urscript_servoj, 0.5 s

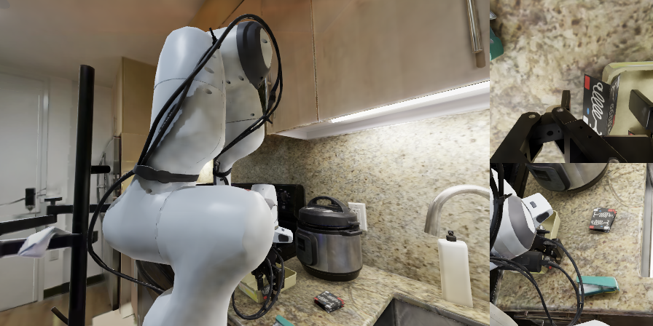R joints 33 5 -1 -158 0 165 33, 329 202 26, 0 0 -100, 2 100 0, 60. Camera -100 -287 404, 59 80 6, 81 -59 -4
servoj([0.5693, 0.0936, -0.0226, -2.7648, -0.0022, 2.8783, 0.5824])
rq_move(61)

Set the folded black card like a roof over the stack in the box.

servoj([0.5715, -0.0680, -0.0243, -2.7718, -0.0076, 2.7185, 0.2063])
rq_move(0)
